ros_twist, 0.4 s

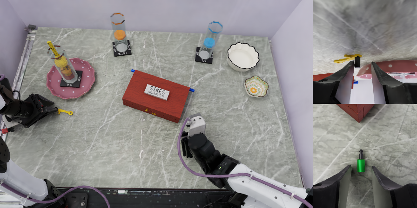R 228 -141 20, 72 26 -64, 35 -94 1, 33. L 341 384 25, 22 -28 -94, 81 59 2, 29. Camera 11 12 851, 40 -4 -92, 1 -100 5

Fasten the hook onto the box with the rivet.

right_twist: {linear: {x: -0.001, y: -0.001, z: -0.001}, angular: {x: 0.00, y: 0.00, z: 0.00}}
right_gripper: {position: 0.032}
left_twist: {linear: {x: -0.003, y: 0.000, z: -0.001}, angular: {x: 0.00, y: 0.00, z: 0.00}}
left_gripper: {position: 0.028}
